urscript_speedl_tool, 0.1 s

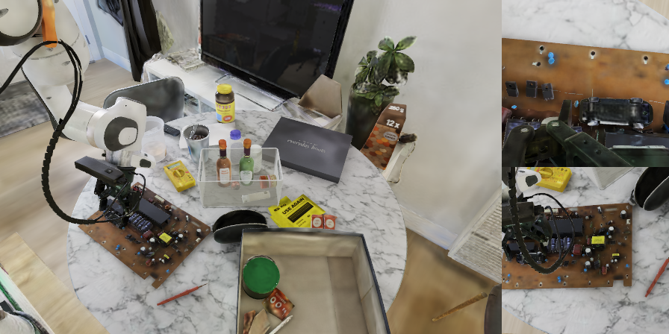R -386 711 541, -23 85 -47, -88 3 48, 88. Camera 745, 2 68 73, 100 -3 0

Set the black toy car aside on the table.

speedl(in_tool([-0.014, 0.000, 0.018, 0.00, 0.00, 0.00]), a=5)
rq_move(0)
